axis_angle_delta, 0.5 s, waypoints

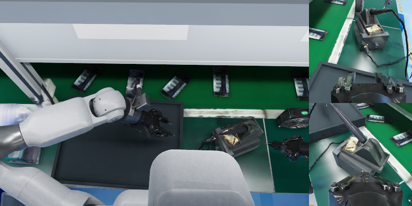R 291 -365 141, 35 59 -73, 87 -50 1, 0. L 339 -12 147, 2 -66 -75, -98 -17 12, 45. Camera -10 25 1110, 43 3 -90, 3 -100 -2

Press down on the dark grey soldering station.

right position: 0.5 2.4 -1.0; rotation: -0.59 0.31 0.75 10.0
left position: -0.6 -10.0 -4.5; rotation: 0.01 0.31 0.95 7.7; gripper: 4.5
